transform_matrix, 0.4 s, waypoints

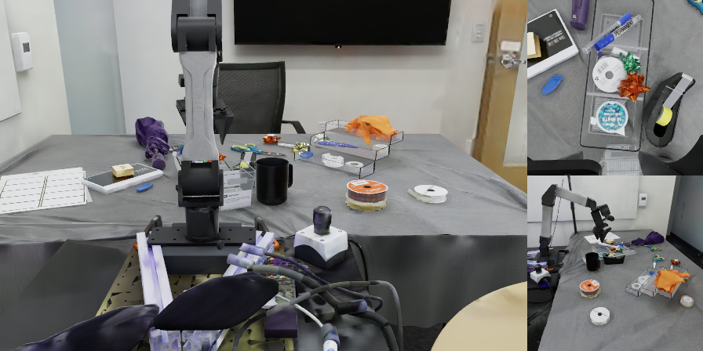R 378 28 144, 31 13 -94, 38 -92 0, 74. Camera -841 -113 465, 95 0 -32, 0 -100 0
matrix: 0.871 0.380 0.312 0.378 0.358 -0.925 0.128 0.028 0.337 0.000 -0.941 0.144; gripper: 0.074

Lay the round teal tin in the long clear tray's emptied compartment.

matrix: 0.868 0.380 0.319 0.378 0.358 -0.925 0.129 0.028 0.344 0.002 -0.939 0.147
